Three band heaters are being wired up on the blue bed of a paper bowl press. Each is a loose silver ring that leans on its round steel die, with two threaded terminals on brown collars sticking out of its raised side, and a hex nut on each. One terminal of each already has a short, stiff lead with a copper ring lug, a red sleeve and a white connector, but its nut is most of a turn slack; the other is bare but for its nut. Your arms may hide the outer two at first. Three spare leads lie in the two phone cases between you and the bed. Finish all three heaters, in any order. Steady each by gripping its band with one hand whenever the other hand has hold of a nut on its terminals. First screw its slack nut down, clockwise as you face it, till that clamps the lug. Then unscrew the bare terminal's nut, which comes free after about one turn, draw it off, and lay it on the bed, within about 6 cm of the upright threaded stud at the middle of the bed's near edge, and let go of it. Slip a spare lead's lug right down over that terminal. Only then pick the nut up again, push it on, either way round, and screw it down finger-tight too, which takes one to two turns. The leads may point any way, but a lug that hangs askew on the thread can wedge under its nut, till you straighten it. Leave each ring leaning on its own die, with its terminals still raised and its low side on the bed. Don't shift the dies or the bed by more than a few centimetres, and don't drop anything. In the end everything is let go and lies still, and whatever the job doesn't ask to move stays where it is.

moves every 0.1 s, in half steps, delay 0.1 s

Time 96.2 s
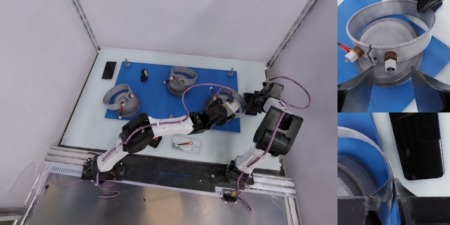C562 R609719372498581558587530461005 L570701358565540564561523424058

L498500504
L498502504
hold
hold
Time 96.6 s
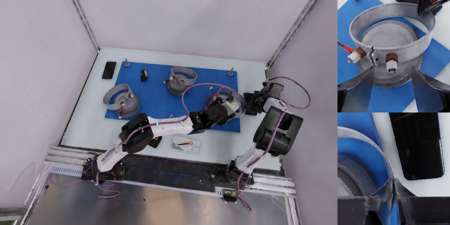C562 R609719372498581558587530461005 L570701358565540565561523424058

hold
L500502500505502505460
L500500502509504509460
L500500502509504509460
L500502502507504507481
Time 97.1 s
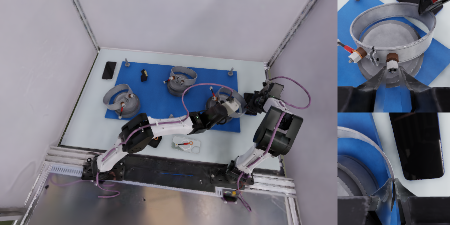C562 R609719372498581558587530461005 L569701358565540565561525424016

L500502502505504505485
L500502504505502505485
L499502506493496495485
L497502508484490484490
L497500508463478464490
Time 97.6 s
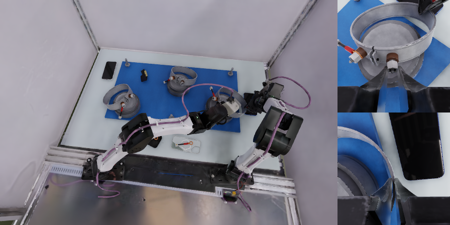C562 R609719373498581558587530461005 L569701358564540565561524425015

L499500506445468444490
L497500504431462432490
R496502498 L496500502424460424490
R496502498 L492498503431464432490
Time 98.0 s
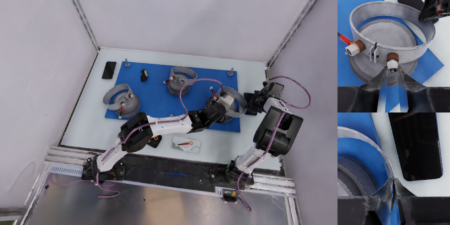C562 R610718373498581559587530461005 L569701359563540566576483437015

R496502498 L491498505441470441490
R496502498 L492496499459482459490
R496502498 L493496493473490475490
R496502498 L493494491484496488490
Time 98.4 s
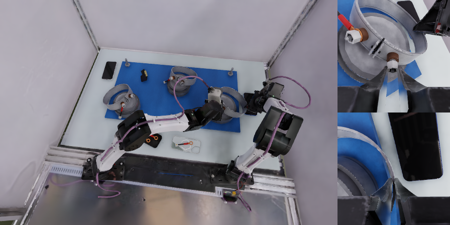C562 R610718373498581559587530461005 L569701359564539566576457451015

R496502498 L491494489491500493490
R496502498 L491494491494500497490
R496502498 L491494491
R496502498 L491494491
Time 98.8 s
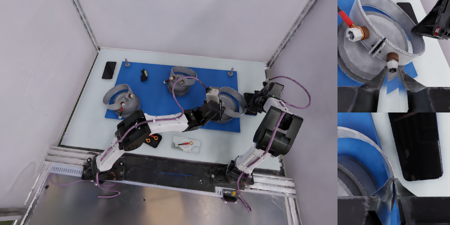C562 R610718373498581559587530462005 L569701359564539566576455453015

R498502498 L491494491
L491494491
L491494491
L493496493
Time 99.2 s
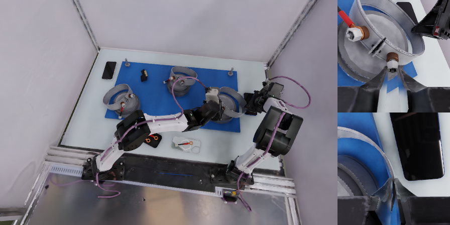C562 R609719373497581558587530462005 L568701359564540566576454453015

L495496495
R506500503 L498498496
R508500503
R508500503
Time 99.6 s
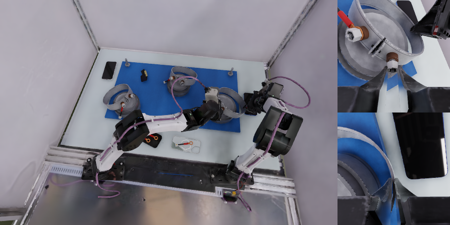C562 R608719372496582558587531462005 L568700358564540565576454453015

R508500503
R508500503
R508500503 L501500506489494489490
R508500503 L501502512479488478490
R508500503 L501502510463480464490
R506500503 L499502508454474453490
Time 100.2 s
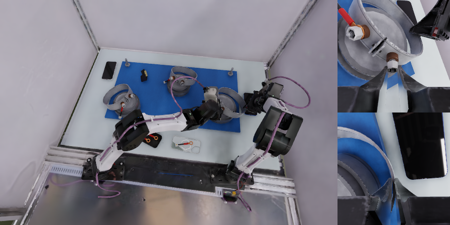C562 R608719373496581558587531462005 L568701359564541564574446460015

R506500501 L499500508449468446490
R506500501 L501500506447466442490
R504500502 L501500506445466442490
R506500501 L501500506442466440490
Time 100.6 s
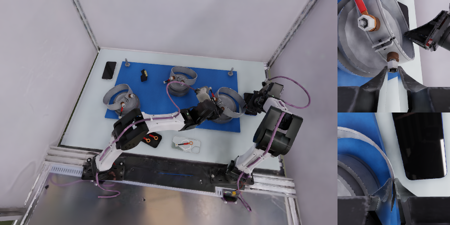C562 R608719373496581558587531462005 L567701359565541564562422488015

R506500501 L501500508442466438490
R506500501 L501500508442464438490
R504500500 L501500506442464438490
R504500500 L503500508442464438490
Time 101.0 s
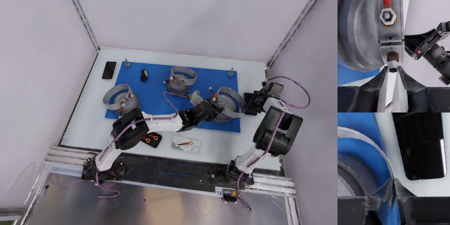C562 R608719373497581558587531462005 L567701359565542564538410520015

R504502500 L504502503449468444490
L504504502454472449490
L504502500469480463490
L502504502483486476490
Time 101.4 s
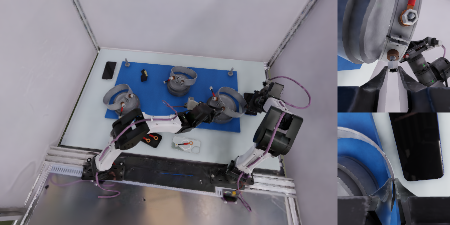C562 R612718374502580560587528459005 L566701359565542563512412547015

R481504494497494506496 L502506502492492487490
R471506491495492509496 L502506502499494492490
R471508491495492511496 L504508502501496494490
R471506491495492511496 L504512503
